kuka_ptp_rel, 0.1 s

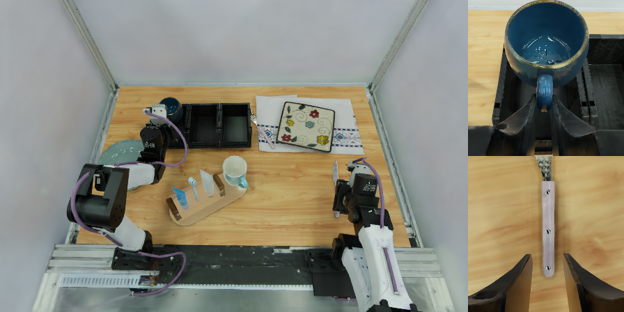R joints -7 34 19 -35 1 1, 180 -331 60, 63 -9 -77, -15 -99 0, 29. L joints -8 91 33 48 -8 -2, 438 264 135, 98 -1 -18, -1 -100 2, 13. Camera -167 10 952, 50 2 -86, 1 -100 -1

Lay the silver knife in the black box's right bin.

R: GRIP(29.7)
L: PTP_REL {A1 0.00, A2 0.20, A3 0.04, A4 0.04, A5 -0.11, A6 0.06}
L: GRIP(0.0)
